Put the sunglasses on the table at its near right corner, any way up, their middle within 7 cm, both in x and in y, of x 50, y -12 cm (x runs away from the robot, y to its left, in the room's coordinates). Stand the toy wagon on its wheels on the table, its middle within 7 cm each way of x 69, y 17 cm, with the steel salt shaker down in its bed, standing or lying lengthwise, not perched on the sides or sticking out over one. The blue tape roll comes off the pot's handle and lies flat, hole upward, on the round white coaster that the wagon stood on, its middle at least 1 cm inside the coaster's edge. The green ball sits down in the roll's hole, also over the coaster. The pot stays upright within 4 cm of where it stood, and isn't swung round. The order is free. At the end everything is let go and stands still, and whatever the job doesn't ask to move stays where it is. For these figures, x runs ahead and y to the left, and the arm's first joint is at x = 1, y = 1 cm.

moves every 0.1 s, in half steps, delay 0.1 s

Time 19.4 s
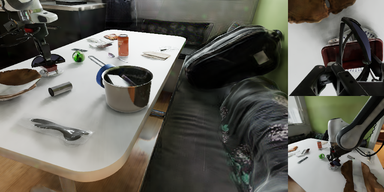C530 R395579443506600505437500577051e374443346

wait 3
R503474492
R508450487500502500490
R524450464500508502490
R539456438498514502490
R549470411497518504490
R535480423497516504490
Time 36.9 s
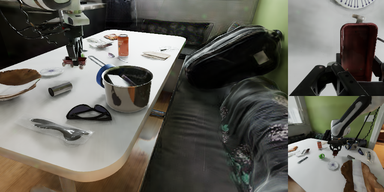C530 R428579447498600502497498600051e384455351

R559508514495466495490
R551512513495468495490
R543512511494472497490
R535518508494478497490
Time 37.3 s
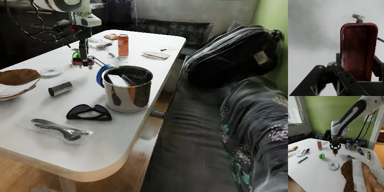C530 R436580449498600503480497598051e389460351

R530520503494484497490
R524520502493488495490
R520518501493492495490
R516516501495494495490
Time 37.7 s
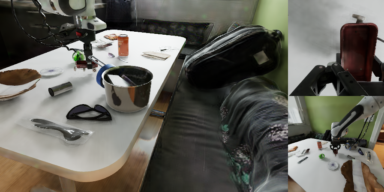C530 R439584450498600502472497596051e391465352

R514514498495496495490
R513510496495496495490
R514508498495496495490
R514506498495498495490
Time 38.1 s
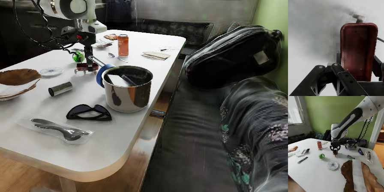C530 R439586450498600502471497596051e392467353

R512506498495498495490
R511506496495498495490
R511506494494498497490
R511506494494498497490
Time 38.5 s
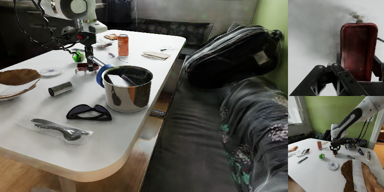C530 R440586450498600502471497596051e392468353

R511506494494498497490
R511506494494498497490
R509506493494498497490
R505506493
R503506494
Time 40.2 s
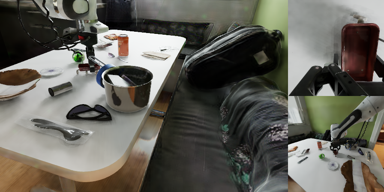C530 R441588449499600499469500595068e393470353

R497490504502502498507
R499486508
R499486508
R497486506
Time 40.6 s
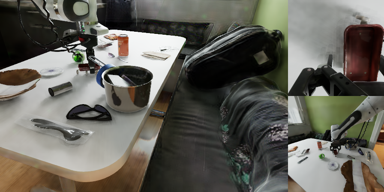C530 R441589449499600499470500595075e393470353

R498488502
R496492499
R497498495
R497502493
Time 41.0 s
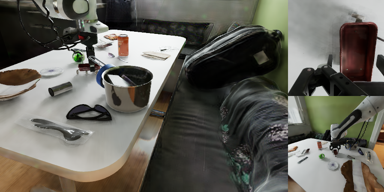C530 R441587451500600501470499595075e393469353

R497476491
R499450494
R499402494498494500500
R499368492498490500500
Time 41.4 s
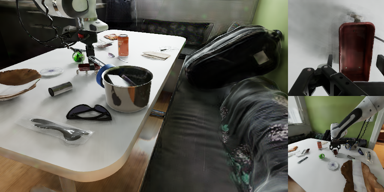C530 R441584451500600501470499595075e392467353

R492348474496480501500
R485342457496472501500
R475376431493468503500
R468410412493468503500
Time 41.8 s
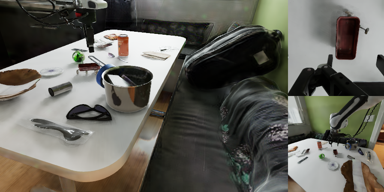C530 R441559450501600502462498592075e390453347

R462440398493470503500
R470466416495476503500
R470480416498478502500
R468488412500478502500
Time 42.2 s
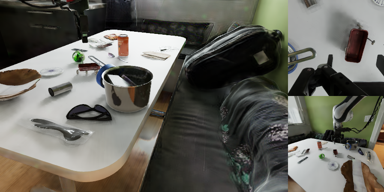C530 R437552440500600499453501588075e387441340

R466492403502476502500
R472492422502480502500
R471492418502480500494
R472494416502480500494
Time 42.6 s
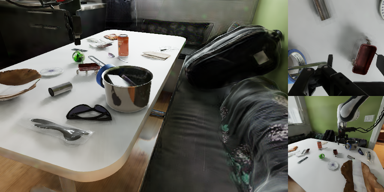C530 R432552427500600499445501583073e384432333

R467496407502478500500
R476496427502482500500
R478506427504480501500
R478518427504476501500
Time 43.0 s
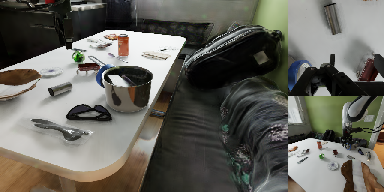C530 R428553417500600498439501579068e382426327

R477530421504474501500
R482524440502478500500
R489538456502478500500
R494546473504478499500
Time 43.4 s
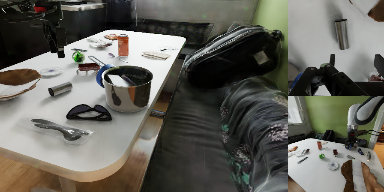C530 R424559405499600498431501573068e380423322

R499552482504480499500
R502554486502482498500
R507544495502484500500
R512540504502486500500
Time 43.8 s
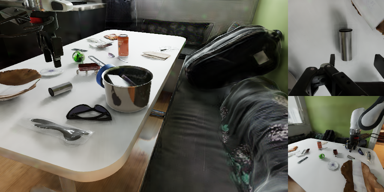C530 R422565401500600499426501568068e381423322

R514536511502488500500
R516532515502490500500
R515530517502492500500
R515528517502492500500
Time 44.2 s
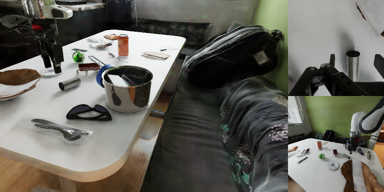C530 R421570400500600499424500565068e382425324

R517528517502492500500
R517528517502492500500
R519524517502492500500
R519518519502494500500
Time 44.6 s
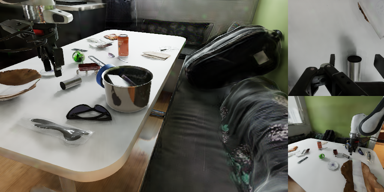C530 R421573399499600499423500563068e383426326

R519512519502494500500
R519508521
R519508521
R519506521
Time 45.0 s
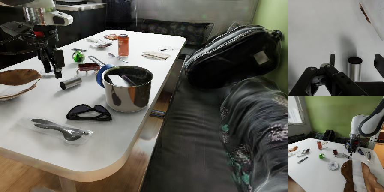C530 R421573399499600499422500562068e383427327

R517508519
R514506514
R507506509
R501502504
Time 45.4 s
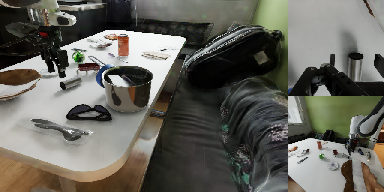C530 R424574402499600500421500561068e384428327

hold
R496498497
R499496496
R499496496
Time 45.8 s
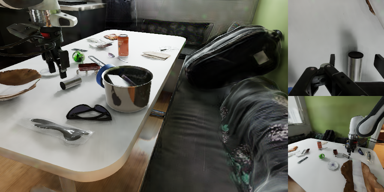C530 R424575402499600500421500561068e385428328

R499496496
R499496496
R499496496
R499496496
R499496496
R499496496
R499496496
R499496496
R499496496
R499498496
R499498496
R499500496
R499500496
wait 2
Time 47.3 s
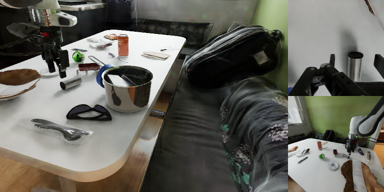C530 R423574402499600499421500561068e385428328

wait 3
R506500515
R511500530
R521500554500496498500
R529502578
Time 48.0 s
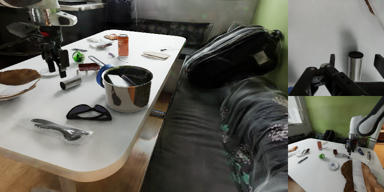C530 R424573403500600500421500561068e385428328

R531508582500494500500
R527518580
R520524560
R513526543
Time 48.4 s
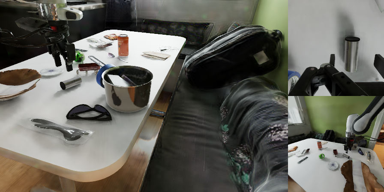C530 R427571411500600500420500560068e386430330

R507524530
R504520523
R503538521
R503556519
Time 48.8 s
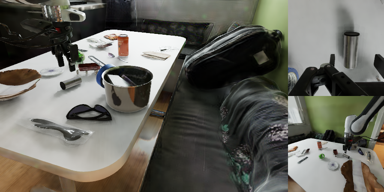C530 R428573413500600500420500560068e387433333

R502550512
R504552511
R506548513
R506544513
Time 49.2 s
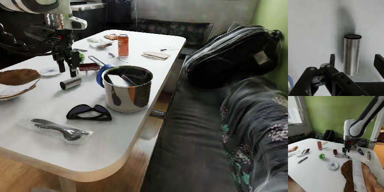C530 R428580413499600498419500559068e388437336

R506534513
R506530513
R506526513
R506526511
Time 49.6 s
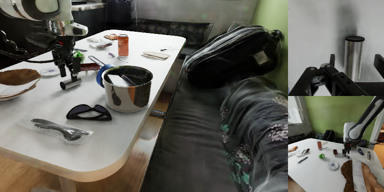C530 R428585414499600498419500559068e390440338

R504522511
R504522511
R504522511
R504520511
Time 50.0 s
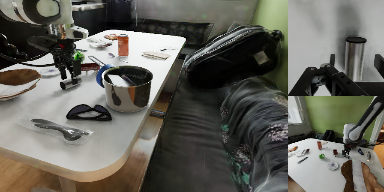C530 R428587414499600498419500559068e390441339

R504518511
R504514511
R504510511
R504508511
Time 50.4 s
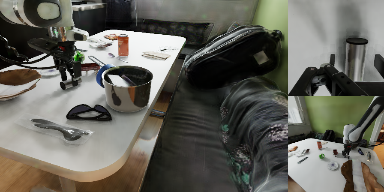C530 R428588414499600498419500559068e390442340

R504506511
R503506509504500499460
R501506504502500498460
R500504502500500500460
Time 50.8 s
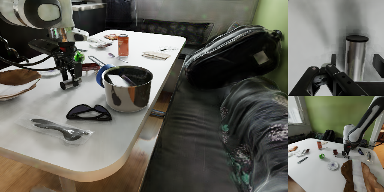C530 R428589415500600499419500559060e391443340

R500500500500500500460
R502498500500500500460
R502498500500500500465
R500498498500500500467
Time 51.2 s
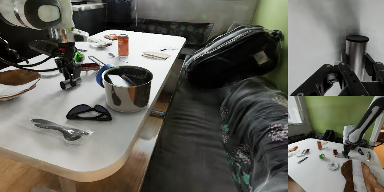C530 R428590415500600500419500559033e391443340

R500498498500500500468
R500498498500500500468
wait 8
R498472500
R498446500500504500490
R503410509500518500490
R502384512498532502490
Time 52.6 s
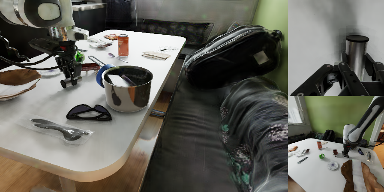C530 R429587416501600501419500559033e390442340

R504394535497542504490
R509418556497546504490
R510450561497542504490
R516476572497540504490
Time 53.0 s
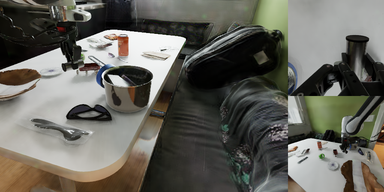C530 R431572422501600501430500572033e387437337

R521492581495542503490
R526502589495542503490
R529512594496540501490
R527518592498538502490
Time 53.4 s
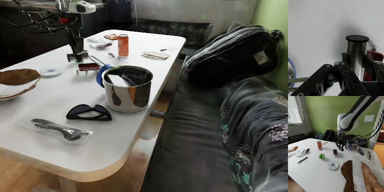C530 R434567434501600501446499584033e386442342

R527522582498534502490
R523522569497530504490
R519518554495524503490
R516524539495520503490
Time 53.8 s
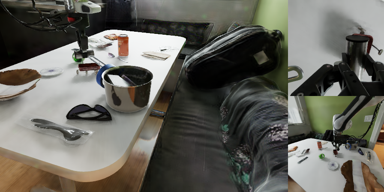C530 R437568444501600501457499590033e387450347

R511526528498516502490
R509530522498512502490
R506530515497512504490
R506528513497510504490
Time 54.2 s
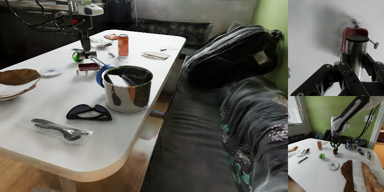C530 R438571448501600501461499592033e388455349

R506526511497510504490
R506524511497510504490
R505520509497510504490
R503516505498510502490
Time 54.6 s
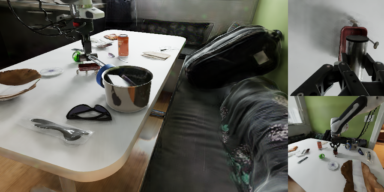C530 R438574449501600501462499593033e388458351

R504510503496508501490
R504508501495508503490
R502506500497508504490
R502508500497508504490
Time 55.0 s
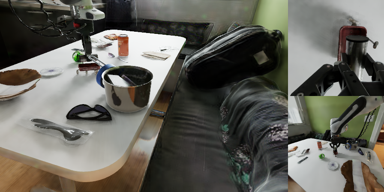C530 R439575450501600501463499593033e389460351

R502508500498506502490
R502506500
hold
hold
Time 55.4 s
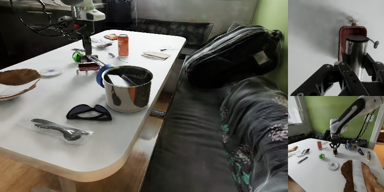C530 R439576450500600500466500594033e389461352

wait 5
R498506498
R498512498
R498518498
R498520498
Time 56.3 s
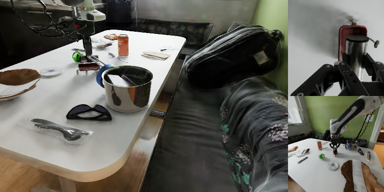C530 R439576450500600499466501594033e389462352

R498522500
R498520502
R499516504
R501512506
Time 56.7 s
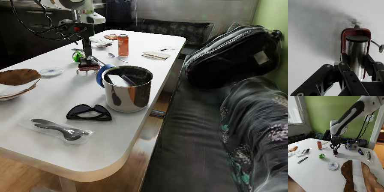C530 R438579449499600498466502594033e389463352

R501508508
R502504511
R502504511
R502504511
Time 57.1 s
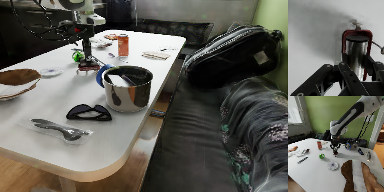C530 R438580449499600498466502594033e389463353

R501504508
R499504506
R497502504
hold
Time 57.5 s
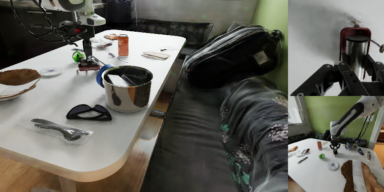C530 R439580450500600500466500594033e389464353

hold
hold
hold
hold
R500498498500500500518
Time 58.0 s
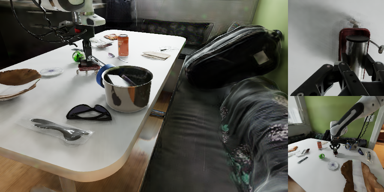C530 R439580450500600500466500594033e389464353

R500498498500500500518
R500498498500500500518
R500498498500500500510
hold
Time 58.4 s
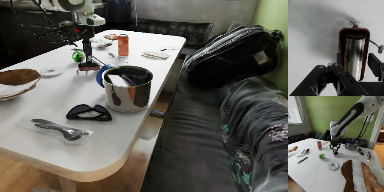C530 R439580450500600500466500594050e389464353

hold
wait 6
R498474498
R498448498
R499406496501502494500
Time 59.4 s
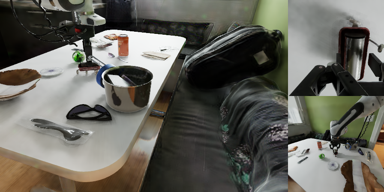C530 R439579450500600501466500594051e389463352

R498374489500504490500
R504364452499506482500
R510368418499510471500
R515404389499510471500
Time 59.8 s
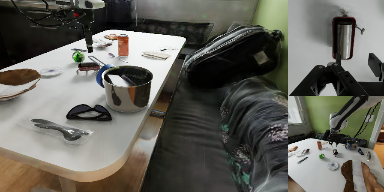C530 R442560451507600505468498595051e386452348

R515440375498510473500
R514468368500508476500
R507486396499506482500
R507494400501506484495
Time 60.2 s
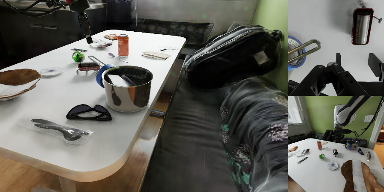C530 R445552439518598506471500596051e381439341

R509494400501506484495
R516494393501506482500
R508494414500504486500
R506494414502504486500
